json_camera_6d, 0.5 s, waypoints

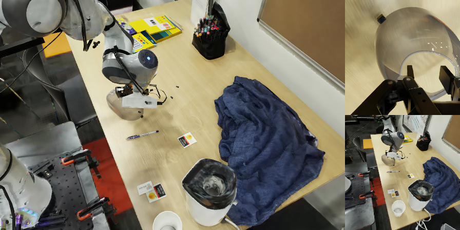R -193 -71 1113, -33 32 89, -94 -3 -34, 42. Camera 904, 0 -63 -78
{"arm": {"position": [-0.193, -0.071, 1.113], "rotation": [0.088, 0.946, -0.311, -0.939, -0.026, -0.342], "gripper": 0.042}}

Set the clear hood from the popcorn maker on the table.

{"arm": {"position": [-0.193, -0.066, 1.123], "rotation": [0.097, 0.942, -0.322, -0.945, -0.015, -0.328], "gripper": 0.038}}
